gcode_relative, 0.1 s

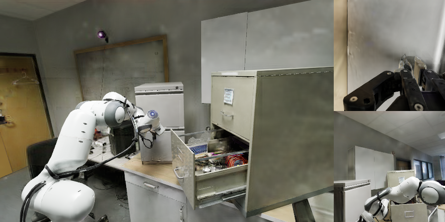R 791 215 287, 55 43 -71, 58 41 70, 14. Camera -173 -562 784, 81 54 -23, 55 -84 -5

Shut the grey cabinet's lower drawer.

G91 G1 X0.0 Y0.0 Z0.0 A0.0 B0.0 C0.0 S14.0
